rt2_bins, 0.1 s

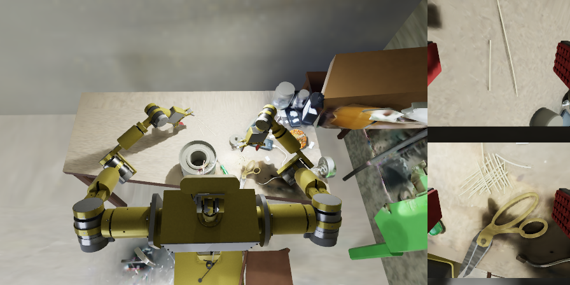R 449 -229 118, -7 13 -99, 12 -98 -14, 81. L 654 115 122, 37 -43 -82, 37 -74 56, 82. Camera -164 9 1372, 47 -3 -88, -3 -100 2

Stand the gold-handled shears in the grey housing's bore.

0 129 124 123 129 137 116 1 128 128 128 128 128 128 1
